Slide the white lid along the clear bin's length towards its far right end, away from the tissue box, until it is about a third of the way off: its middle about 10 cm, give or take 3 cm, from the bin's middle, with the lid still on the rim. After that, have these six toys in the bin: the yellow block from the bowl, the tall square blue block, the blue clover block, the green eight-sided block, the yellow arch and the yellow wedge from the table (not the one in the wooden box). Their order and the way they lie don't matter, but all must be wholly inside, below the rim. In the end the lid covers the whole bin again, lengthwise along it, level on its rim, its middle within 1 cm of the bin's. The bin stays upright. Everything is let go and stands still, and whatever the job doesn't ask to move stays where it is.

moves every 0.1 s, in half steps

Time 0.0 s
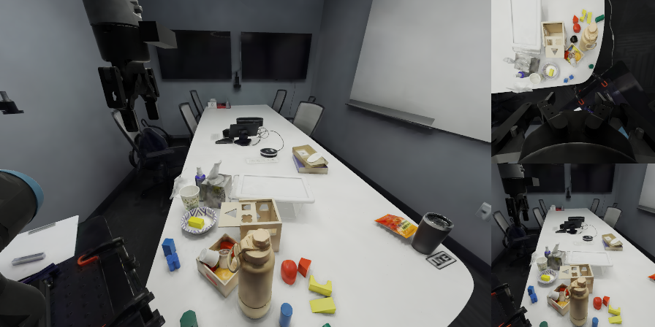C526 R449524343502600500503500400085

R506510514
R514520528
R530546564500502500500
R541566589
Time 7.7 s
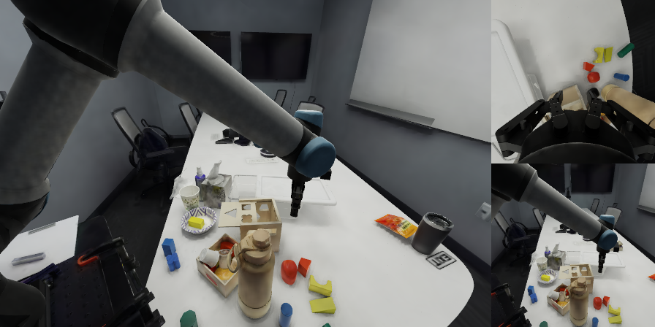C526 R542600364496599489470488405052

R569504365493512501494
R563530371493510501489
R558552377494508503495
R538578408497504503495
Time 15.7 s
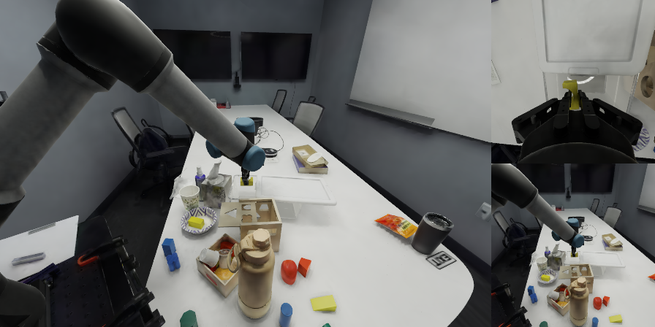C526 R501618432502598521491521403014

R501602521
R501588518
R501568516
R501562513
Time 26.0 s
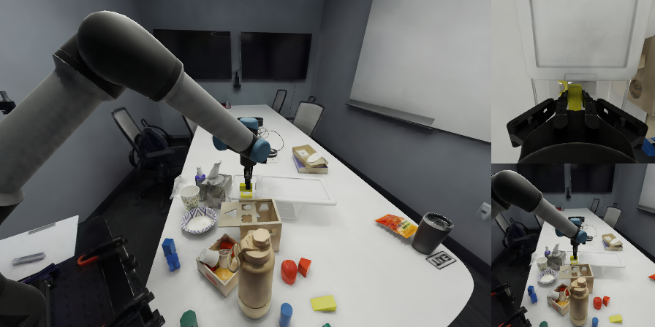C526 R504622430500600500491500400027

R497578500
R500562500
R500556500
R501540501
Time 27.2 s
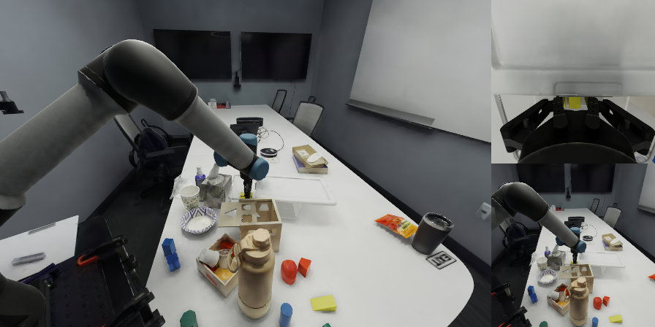C526 R503636430500600499491499400042

hold
hold
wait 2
R500478500
R500460500
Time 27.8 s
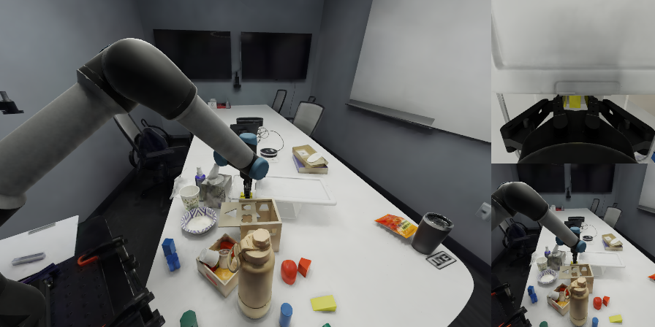C526 R503634430500600500490500400042

R500414497
R500384494
R490364467
R481368442500498500500
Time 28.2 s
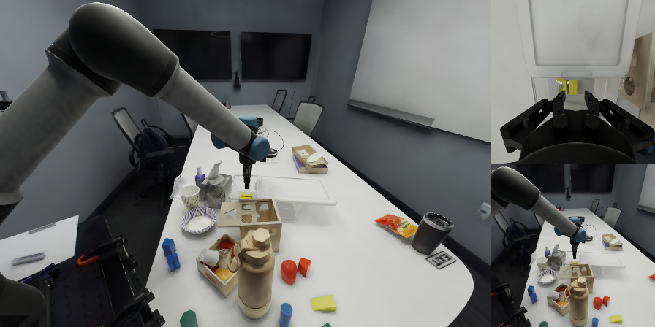C526 R502614426500600500491500400042

R469398401500492500500
R463426378500488500500
R457462359501484501505
R457476359501482501505
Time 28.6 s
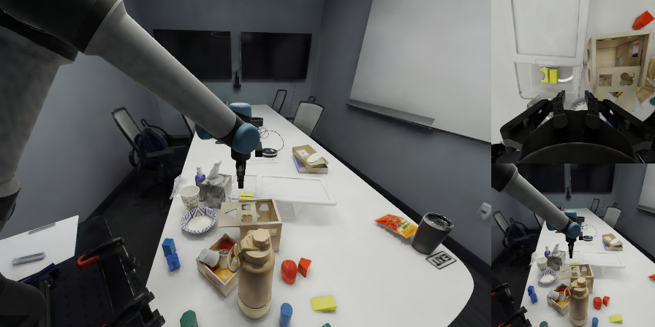C526 R495601404499600500499500400045

R456492354500480500506
R456494354501478499500
R456498354501476499500
R456502354501476499500
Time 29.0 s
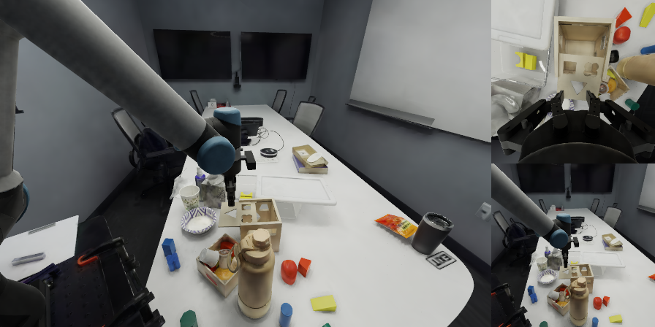C526 R486601377500600500513500401048

R456508354500476500505
R456512354500476500505
R457516356500476500506
R456520357501476499500
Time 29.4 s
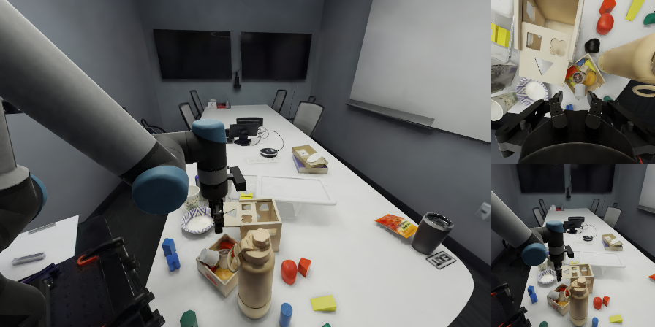C526 R478603350499600500528500404054

R456524357500478500500
R456528357500478500500
R456534357499482499505
R457538359501484499505
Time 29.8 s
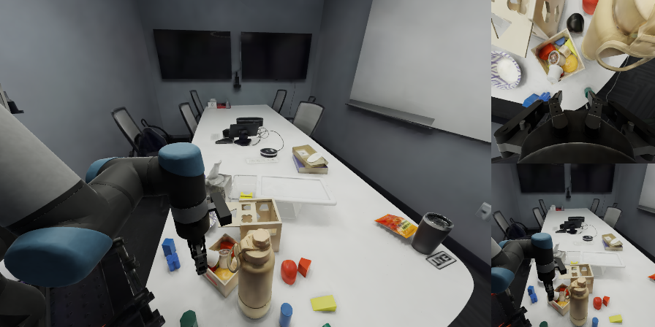C526 R469609324500600500541500409057

R463546381500490500505
R471552404500494500500
R483550446
R491542472
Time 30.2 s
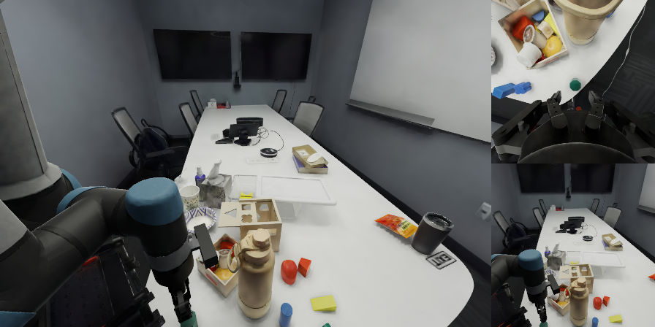C526 R464617308500600500544500410060

R497522494
R497510497
hold
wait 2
R499510499
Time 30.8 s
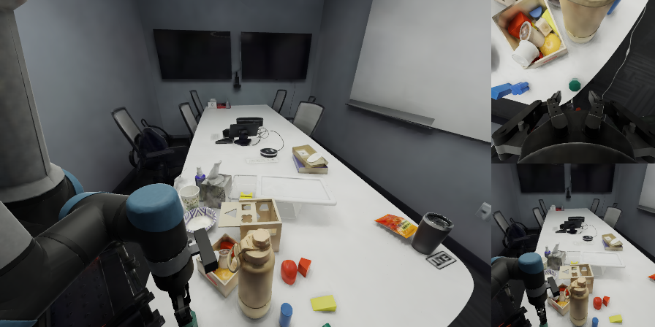C526 R464619308500600500544500410060

R499518499
R497540500
R497556500
R497566500
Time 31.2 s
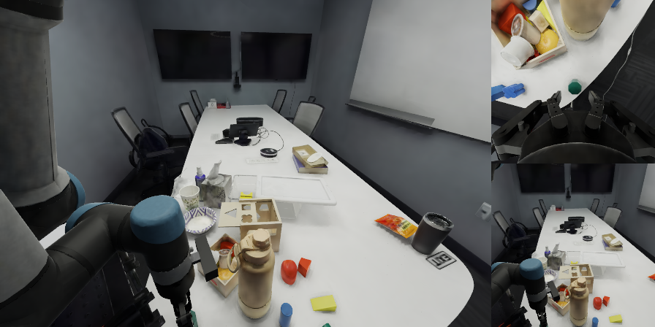C526 R464627308500600500544500410060

R499562501
R500554500
R500548500
R500534500
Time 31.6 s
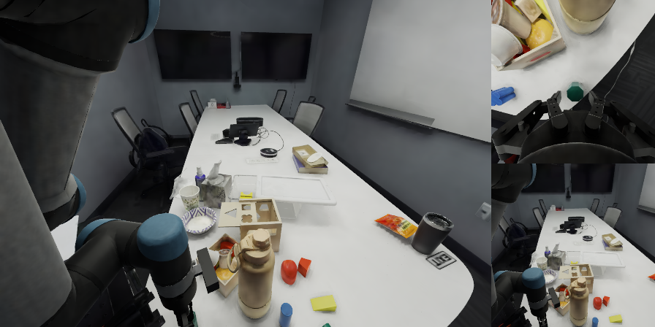C526 R464636308500600500544500410060

R500524500
R501510501
R501504501
R503498500500500500460
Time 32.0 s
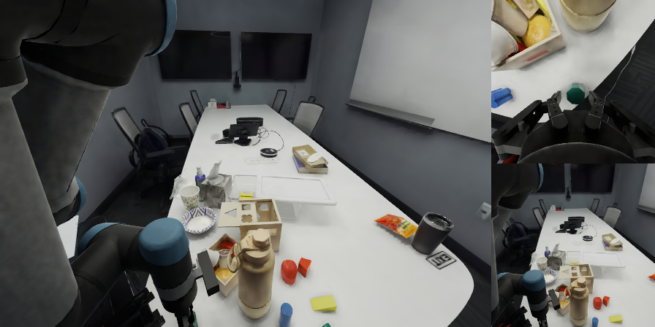C526 R464638308500600500544500410059

R501496499500500500460
R503496500500500500460
R503496500500500500460
R503498500500500500465
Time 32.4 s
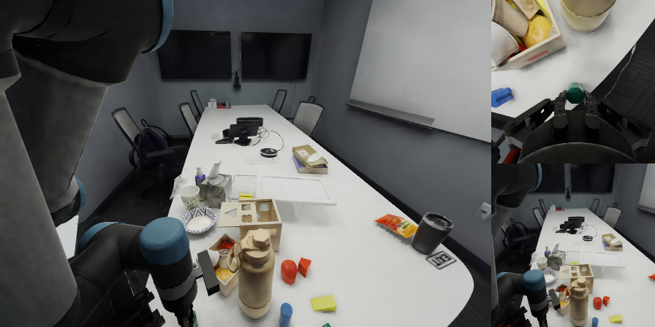C526 R464638308499600500544500410035

R501498499500500500465
R500498500500500500465
hold
hold
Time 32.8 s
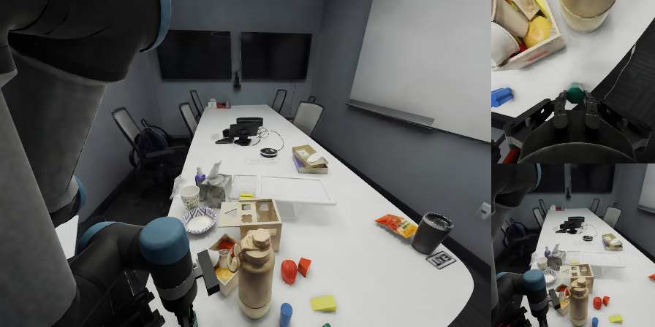C526 R464638308499600500544500410035

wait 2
R500484500
R500468500
R503424506
R504394510
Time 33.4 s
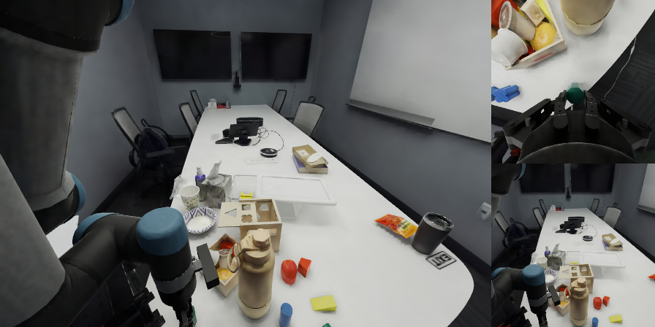C526 R464629308499600500544501410035

R513378541499504499490
R520386568497506497490
R530410603497510497490
R534428616496512499490
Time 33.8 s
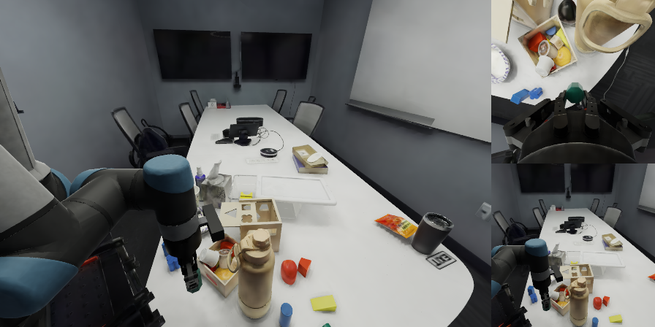C526 R468610322500600499540499408035

R536444629494516500490
R537446630493516499490
R537452633492518497490
R537458633492520497490
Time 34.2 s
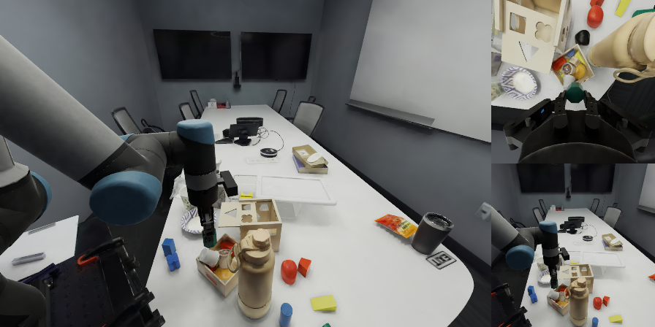C526 R475600346500600494529494405035

R536466634492522497490
R537472636493522499490
R537480639492522500490
R537484639492522500490
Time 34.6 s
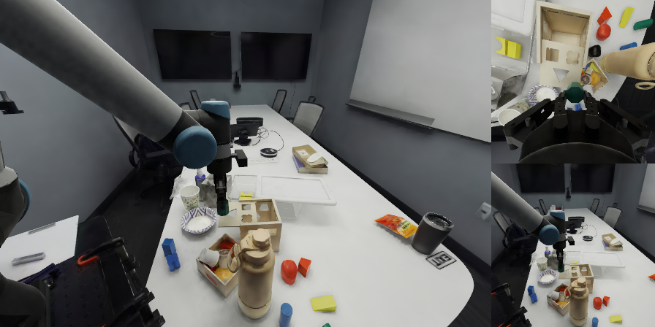C526 R482594371500599489515489402035

R537494639490522499490
R537500639490520499490
R537510639492520500490
R536514637493518499490
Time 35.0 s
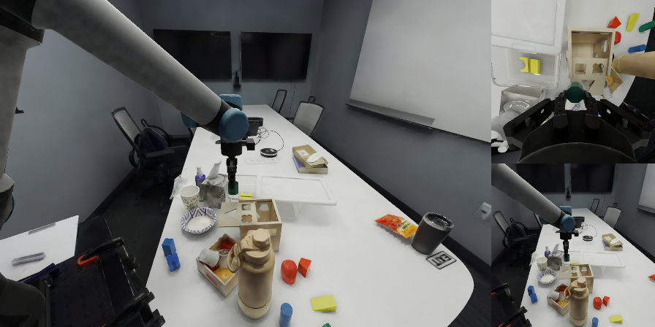C526 R489594396499599484502484401035

R536520637493518499490
R534520636493516499490
R531520619494512500490
R526518602496508501490
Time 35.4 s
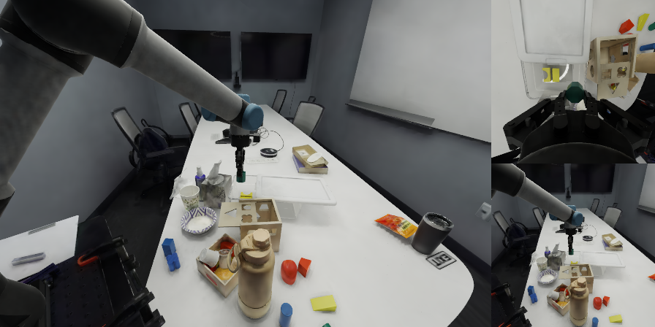C526 R495596420499598480493480402035

R517516568497506500490
R509514545
R501510518
R500508508
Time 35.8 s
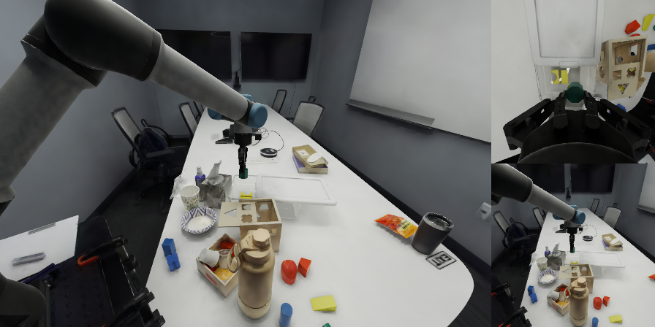C526 R497597427498598479491479403035

R499506501
R499506501
R499506501
R500504500
hold
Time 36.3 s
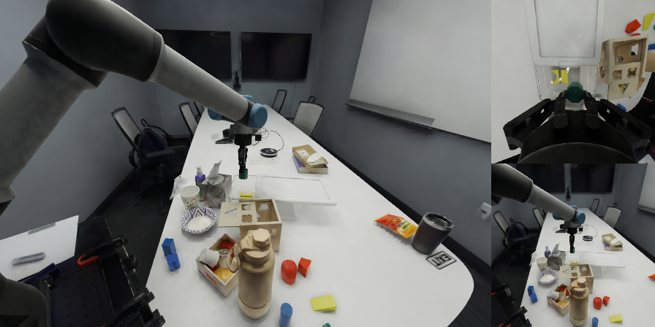C526 R497598427498598479491479403035

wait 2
R500514497
R499526496
R499558487
R499582482
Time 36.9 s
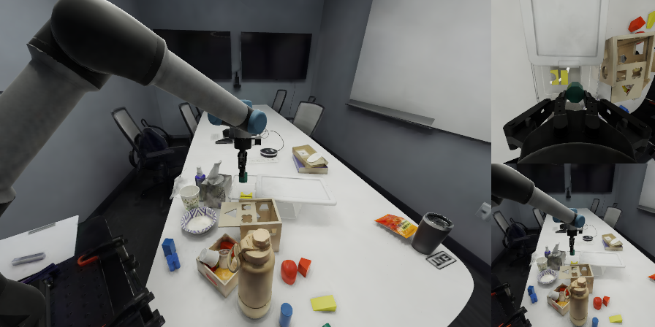C526 R497604426498598479491479403035

R499606476
R499610473
R500600475
R500586477
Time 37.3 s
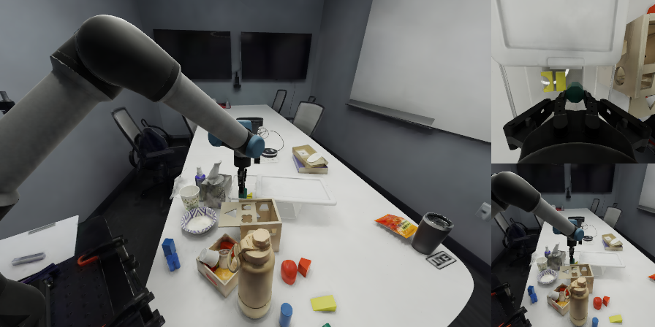C526 R496623423498598479491479403035

R500568483
R500560483
R500544486
R501534487
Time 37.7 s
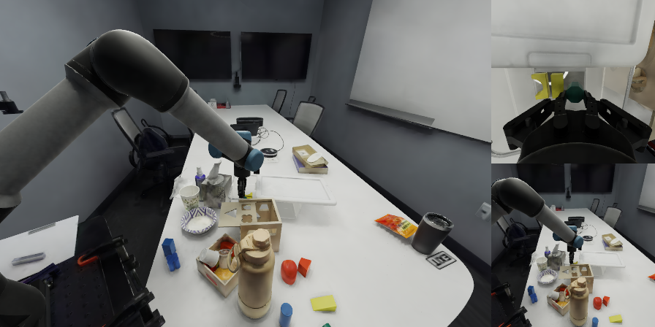C526 R496633421498598479491479403035

R501516490
R501508493
R501500496499500501515
R503498497500500500515
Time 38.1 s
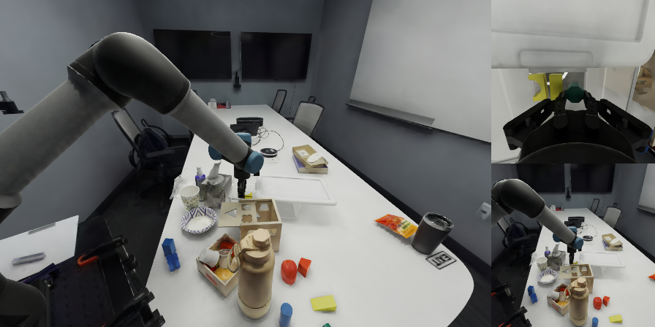C526 R496634420498598479491479403038

R503498497500500500515
R501500499500500500510
hold
hold
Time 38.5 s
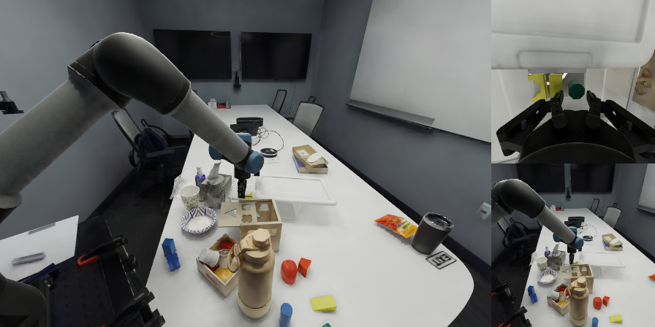C526 R496634420498598479491479403050

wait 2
R501482501
R503466506
R503424514
R503394523
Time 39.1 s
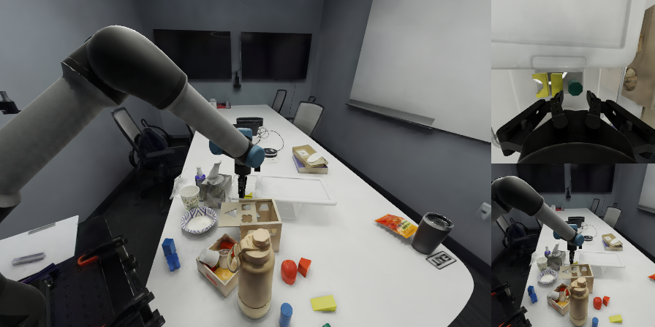C526 R496626421497598479491478403050

R484380507
R466390489503500500500
R435414449507500499500
R415434427508500497500
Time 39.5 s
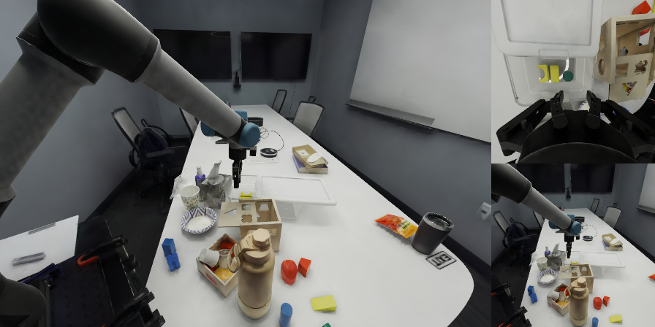C526 R489609416498598481491481402050

R401450407510502499500
R402454408510502499500
R401466404513502499500
R401472404514500497500
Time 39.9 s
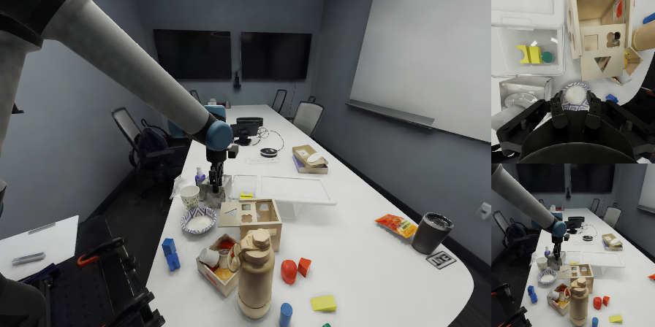C526 R470602398498599487490487401050

R401484401513500499500
R399490403513502499500
R399504403513502499500
R401512404513502499500
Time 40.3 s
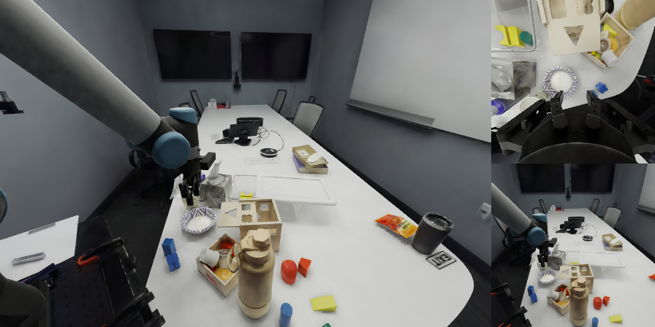C526 R451602380499600495489495401050

R405526405510500499500
R406536407508500497500
R425548425506500497500
R442554442
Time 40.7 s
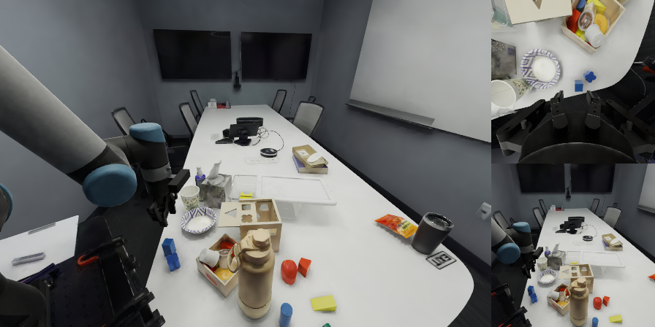C526 R435609364500600499489499401050

R470548470
R483538486
R496518499
R497508500
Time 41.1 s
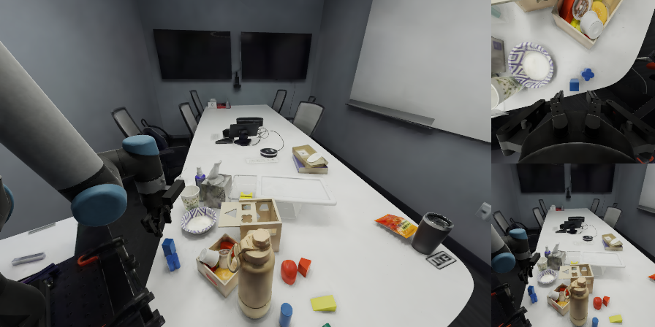C526 R433615361500600500489500401050

hold
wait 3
R500508500
R499516501
R497540500
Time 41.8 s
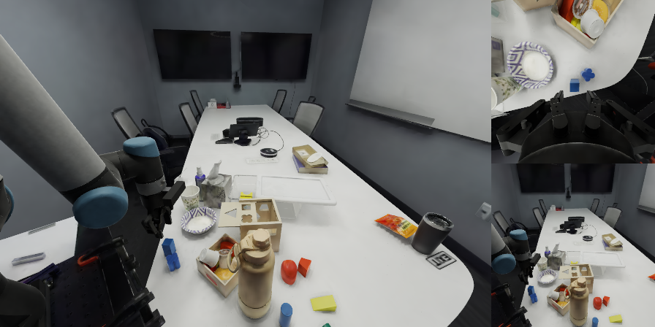C526 R433617361500600500489500401050

R496556501
R494564500
R496560501
R497554500
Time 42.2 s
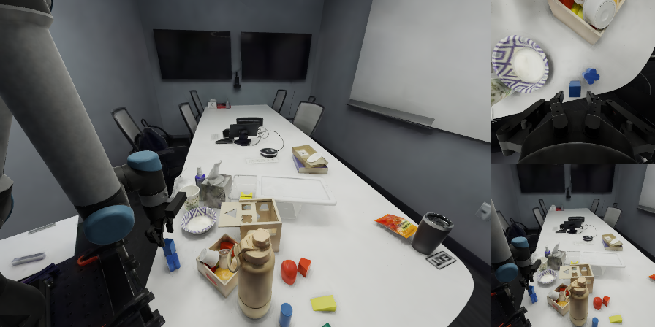C526 R432628361500600500489500401050

R497548500
R500534500
R500524500
R501510501
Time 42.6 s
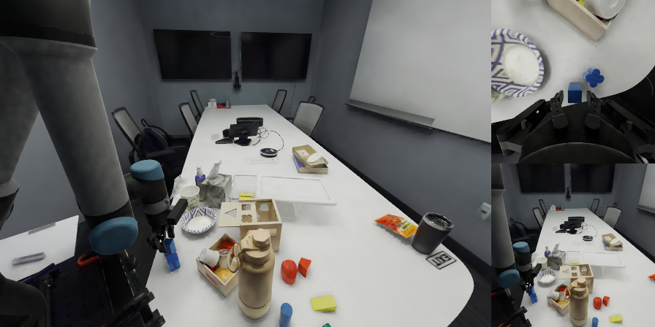C526 R432634361500600500489500401050

hold
R501498501501500501460
R500496500501500501460
R500494500500500500460
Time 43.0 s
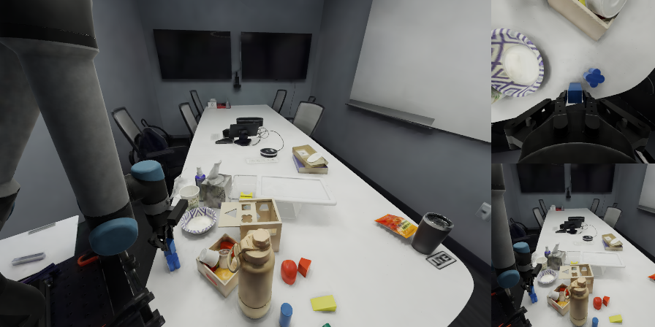C526 R432634361499600500489500401030

R500494500500500500466
R500496500500500500472
R500498500500500500472
R500498500500500500472
